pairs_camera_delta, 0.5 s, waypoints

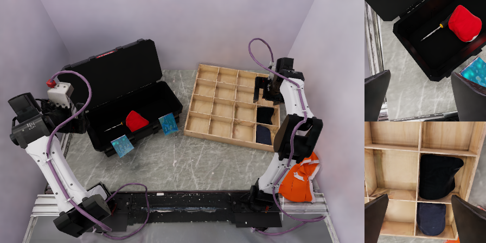R 379 -95 1009, 2 8 100, 99 12 -3, 88. L -379 -4 779, 10 -31 94, 99 13 -7, 85. Camera 956, 1 -52 -86

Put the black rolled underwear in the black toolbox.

R: position x=+41 y=+24 z=+29 rotation rx=-7.9 ry=+1.5 rz=+3.4 grip=+1 | L: position x=+0 y=+0 z=+0 grip=+1
